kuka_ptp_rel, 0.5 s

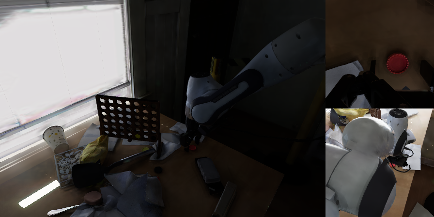R joints -6 46 4 -94 -6 140 6, 685 -23 11, 0 0 -100, 6 100 0, 68. Camera 285 591 653, 58 -62 -53, -72 -69 1

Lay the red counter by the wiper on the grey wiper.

PTP_REL {A1 0.02, A2 0.00, A3 0.01, A4 -0.06, A5 -0.03, A6 0.05, A7 0.05}
GRIP(68.2)
